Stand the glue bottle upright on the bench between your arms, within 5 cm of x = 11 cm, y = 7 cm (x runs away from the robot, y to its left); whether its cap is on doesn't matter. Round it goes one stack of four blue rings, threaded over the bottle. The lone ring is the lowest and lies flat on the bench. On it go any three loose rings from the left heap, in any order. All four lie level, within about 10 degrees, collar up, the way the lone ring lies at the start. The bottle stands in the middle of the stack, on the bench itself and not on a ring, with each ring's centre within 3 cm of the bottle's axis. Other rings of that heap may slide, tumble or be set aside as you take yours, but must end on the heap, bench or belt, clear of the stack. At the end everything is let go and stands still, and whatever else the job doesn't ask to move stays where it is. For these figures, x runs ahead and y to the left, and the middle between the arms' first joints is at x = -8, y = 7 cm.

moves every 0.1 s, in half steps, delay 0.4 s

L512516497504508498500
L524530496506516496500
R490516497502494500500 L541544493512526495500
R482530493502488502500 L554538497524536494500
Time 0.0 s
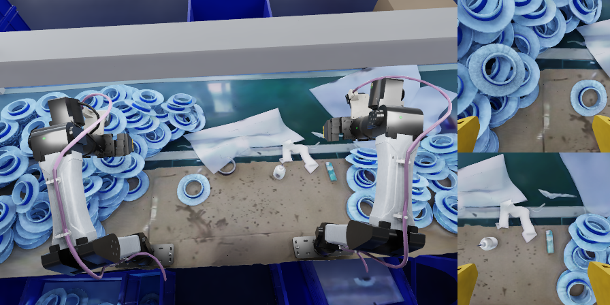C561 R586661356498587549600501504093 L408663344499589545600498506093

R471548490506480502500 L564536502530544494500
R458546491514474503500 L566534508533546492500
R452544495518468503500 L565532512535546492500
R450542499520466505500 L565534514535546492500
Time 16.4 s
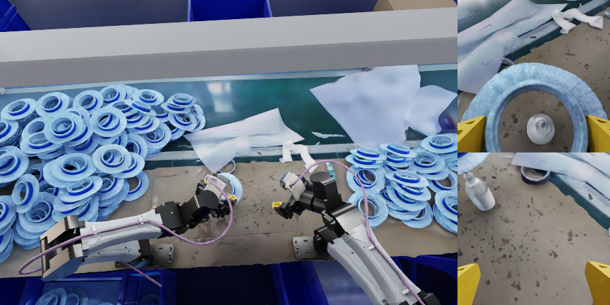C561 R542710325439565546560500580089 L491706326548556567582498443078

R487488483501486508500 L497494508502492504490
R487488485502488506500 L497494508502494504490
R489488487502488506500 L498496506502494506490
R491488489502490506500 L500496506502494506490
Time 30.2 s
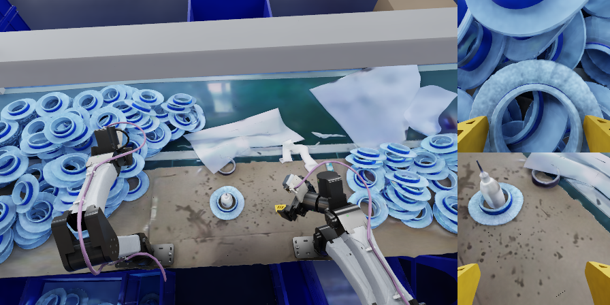C561 R542708322433562541553501585089 L387704360453573550588542522077

L532452494
L547438487
L551426479500494500490
L548428469500492500490
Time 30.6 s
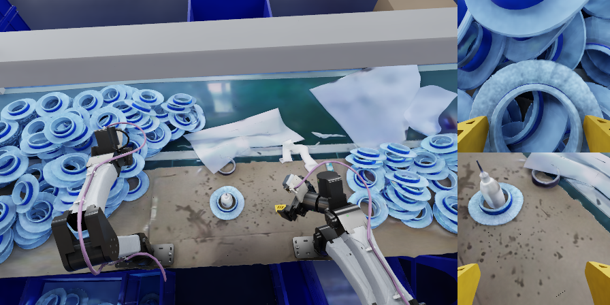C561 R542708322433562541553501585089 L387704360453573550588542521077

L540430465500490502490
L520446467500488502490
L508462470500490502490
L500470474500490502490
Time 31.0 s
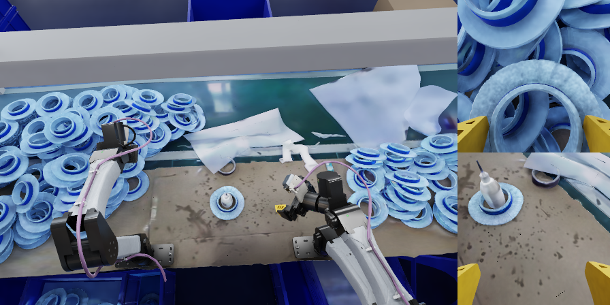C561 R542708322433562541553501585089 L394699361455574550589542517077

L499468480502492502490
L499466482504492502490
L499466484504494502490
L501468488504496502490
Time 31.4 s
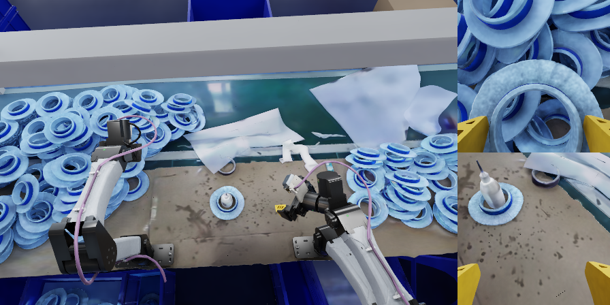C561 R542708322433562541553501585089 L398695359455575549589542518077

L501480492
L502494496
L500504498
hold
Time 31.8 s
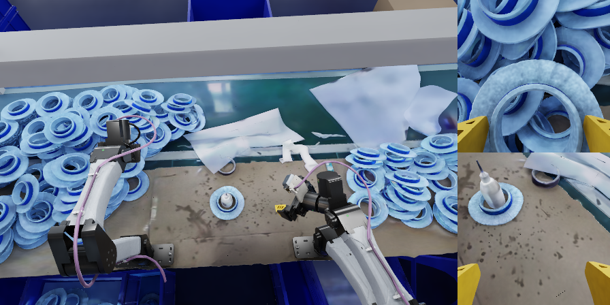C561 R542708322433562541553501585089 L398692358453574548588542520077

hold
hold
hold
hold
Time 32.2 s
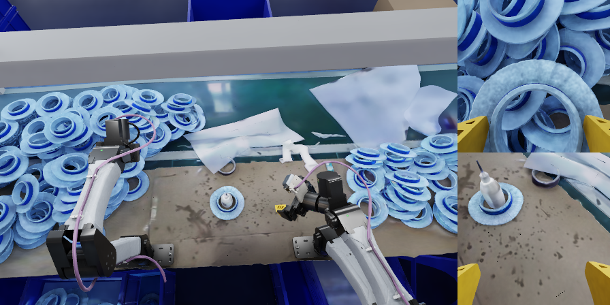C561 R542708322433562541553501585089 L398691357452574548588543521077

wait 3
L508502505502502498490
L529504512502506496490
L561508520505514492490
L599514526507522488490
L628520528507528484490
L657526522507532478490
L678530511508536474490
L695534495506540470490
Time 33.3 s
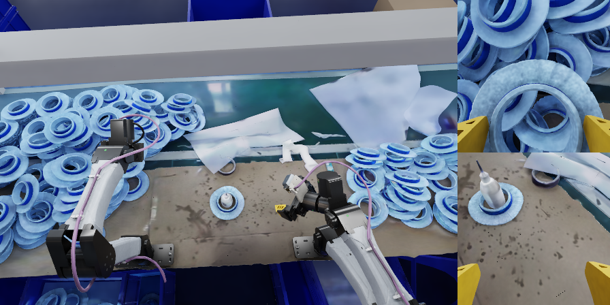C561 R542708322433562541553501585089 L404691358456574551589542517077

L704538475502540466490
L706544451498540466490
L699548427494540468490
L686550408490540469490
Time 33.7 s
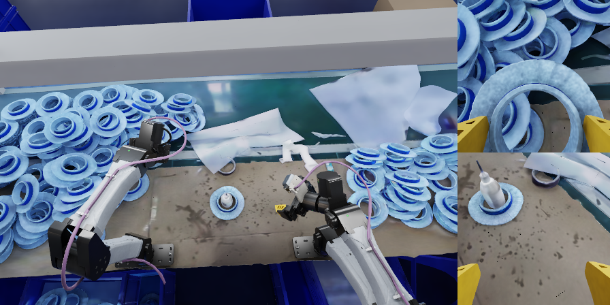C561 R542708322433562541553501585089 L430692360474575561594535498077

L665550396486536471490
L643548393486532473490
L619546393483528477490
L595542402485522481490
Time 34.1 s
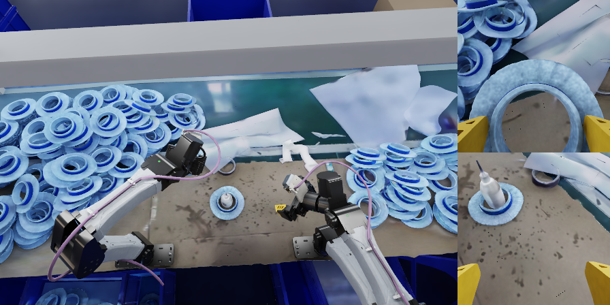C561 R542708322433562541553501585089 L464695352502576565594522472077

L569540420485516485490
L542536447489510489490
L518532473490504495490
L505530488492500497490
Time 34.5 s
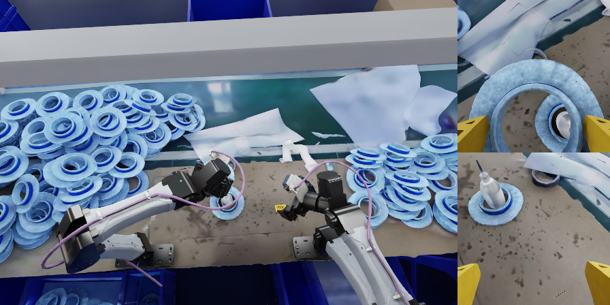C561 R542708322433562541553501585089 L487698335524577559587510452077

L503528492494500498490
L503528492494500500490
L503528492
L503528492494502500490
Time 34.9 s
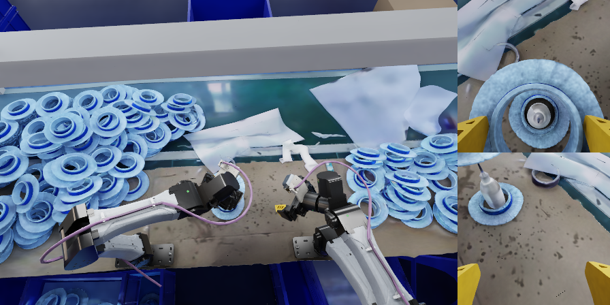C561 R542708322433562541553501585089 L494699327531578555584504447077

L503524492
L502514494
L504504498
hold
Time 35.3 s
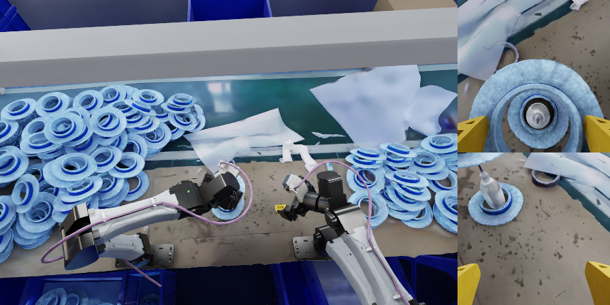C561 R542708322433562541553501585089 L494700327531578554585503447077

hold
hold
hold
hold
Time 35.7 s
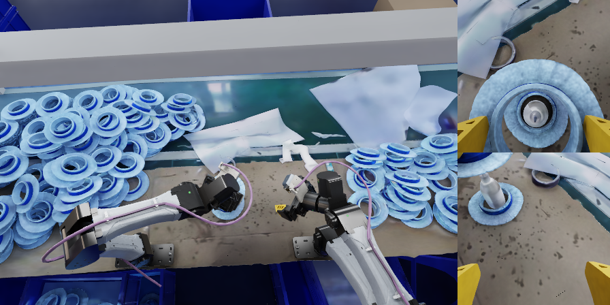C561 R542708322433562541553501585089 L494703326531579552584502446077

L496518500
L496532500
L494552500
L500560502
L504562504
L510554507
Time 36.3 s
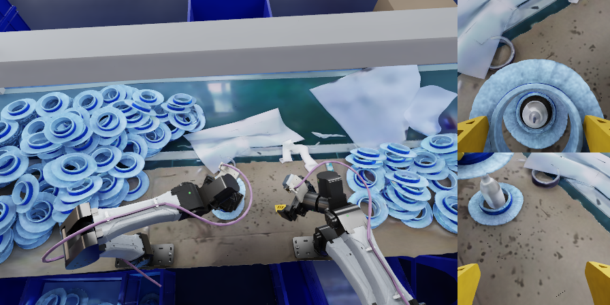C561 R542708322433562541553501585089 L494704326531579552584502446077

L514532507504500494490
L515522509505500492490
L515518509505500492490
L510524507504500494490
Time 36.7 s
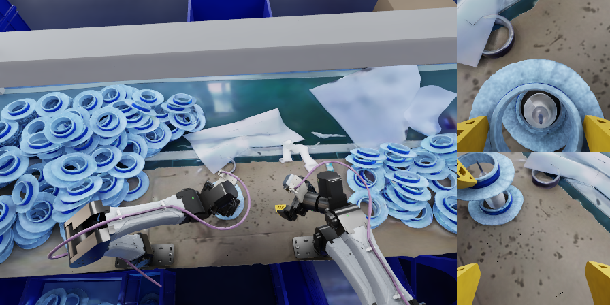C561 R542708322433562541553501585089 L492716325528581551584504446077

L506516504
L506510504
L508506505
L508510505
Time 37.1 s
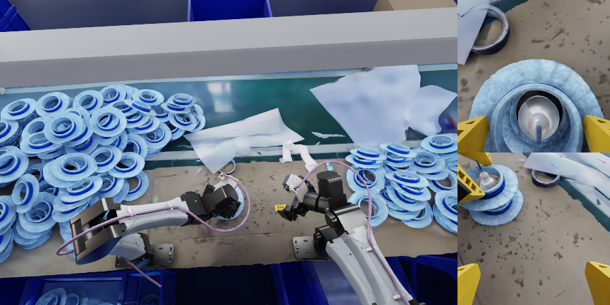C561 R542708322433562541553501585089 L493722325530580551584503446077

L504516504
L504514504
L502514504
L504508504
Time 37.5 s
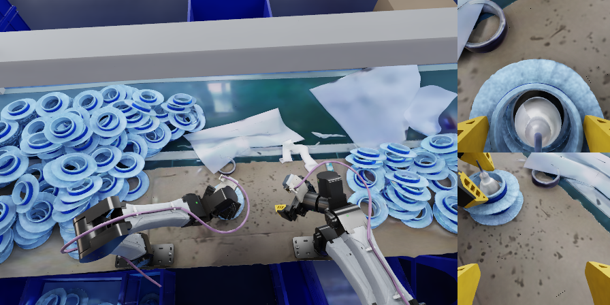C561 R542708322433562541553501585089 L493725325531580552584502446077

L504502504
L504498504
L502496502
L500498502502500500517
